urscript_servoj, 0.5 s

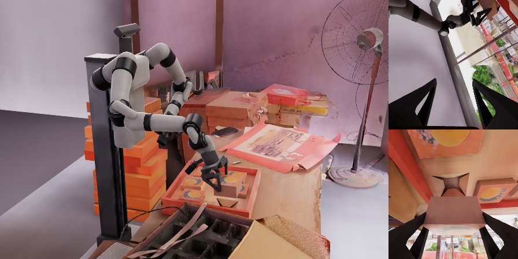R joints -31 48 -16 -87 -109 -67 -15, 540 -344 117, 41 2 -91, 0 100 3, 79. L joints -26 43 -103 -109 -134 74 -9, 258 -43 222, 68 -62 39, 69 35 -63, 68. Camera 906 -1661 824, -32 88 -34, 94 34 0
servoj([-0.5346, 0.8360, -0.2853, -1.5148, -1.9042, -1.1607, -0.2677]) # right
rq_move(30) # right
servoj([-0.4513, 0.7521, -1.7951, -1.8977, -2.3469, 1.2940, -0.1529]) # left
rq_move(62) # left

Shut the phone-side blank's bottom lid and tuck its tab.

servoj([-0.5355, 0.8752, -0.4080, -1.5206, -2.0199, -1.0211, -0.1716]) # right
rq_move(39) # right
rq_move(57) # left
